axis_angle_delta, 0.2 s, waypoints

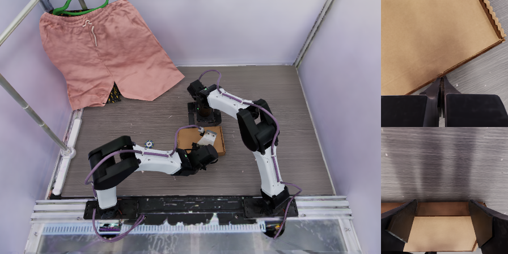R 366 -66 24, 24 1 -97, 7 -100 0, 85. L 207 -51 21, 64 -30 -71, -43 -90 -1, 0. Camera -170 -9 944, 50 0 -87, -1 -100 -1

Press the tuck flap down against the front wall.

right position: 0.0 0.0 0.0; gripper: 8.5
left position: 0.1 0.1 0.0; rotation: 0.44 -0.46 0.77 0.5
